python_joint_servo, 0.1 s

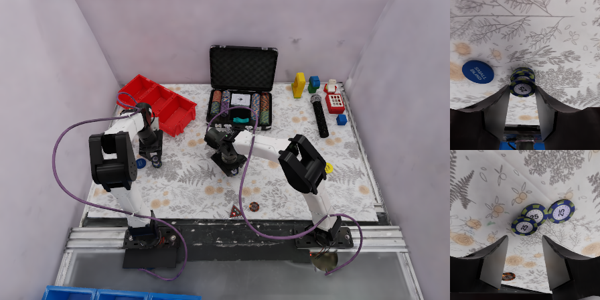R joints 53 122 92 -51 8 10, 264 4 29, 21 3 -98, 66 -75 12, 49. L joints 5 106 73 -51 0 0, 320 333 44, 10 1 -100, 8 -100 0, 38. Camera -184 24 935, 51 2 -86, 0 -100 -2
right.servo_j([0.918, 2.129, 1.602, -0.889, 0.142, 0.167])
right.gripper.move(0.049)
left.servo_j([0.082, 1.855, 1.273, -0.891, 0.000, 0.004])
left.gripper.move(0.038)

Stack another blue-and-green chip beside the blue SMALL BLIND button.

right.servo_j([0.917, 2.146, 1.600, -0.849, 0.152, 0.209])
right.gripper.move(0.050)
left.servo_j([0.080, 1.871, 1.237, -0.864, -0.001, -0.007])
left.gripper.move(0.027)
